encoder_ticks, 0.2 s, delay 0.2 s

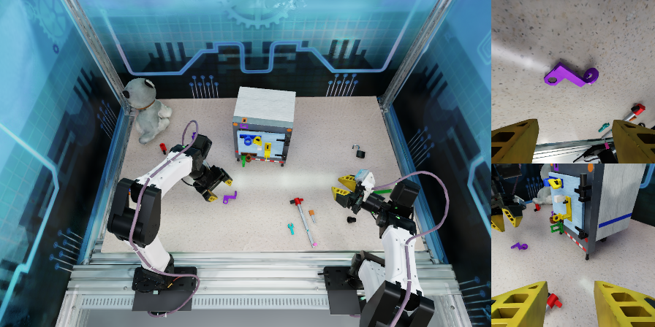R joints -25 48 23 -13 -70 -36, 243 -241 185, 63 75 -21, 76 -65 -1, 33. L joints -18 98 65 -50 28 -56, 279 128 79, -5 -47 -88, 59 -72 35, 57. Camera -151 34 984, 51 1 -86, 0 -100 -1
1764,2599,2308,1905,1252,1640,33,1839,3159,2789,1477,2366,1405,57

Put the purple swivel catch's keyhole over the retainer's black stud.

1764,2599,2308,1905,1252,1640,33,1874,3121,2731,1547,2409,1675,57
